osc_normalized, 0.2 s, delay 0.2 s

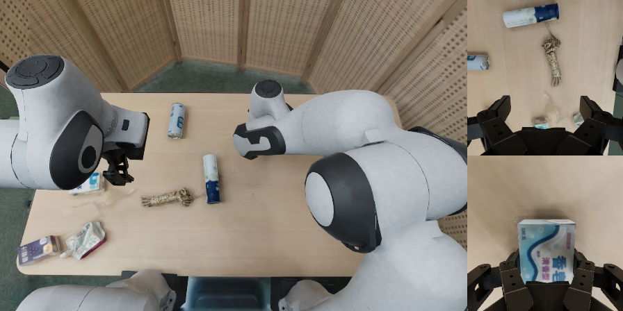R 539 -78 25, 1 -1 -100, -85 53 -1, 56. L 328 249 317, -1 -1 -100, -100 -3 1, 85. Camera 127 -13 906, 36 2 -93, 6 -100 0

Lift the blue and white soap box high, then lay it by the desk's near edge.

[0.000, 0.000, 0.000, 0.001, -0.004, 0.001, 0.74, 0.000, 0.000, 0.000, 0.000, 0.000, 0.000, -1.00]
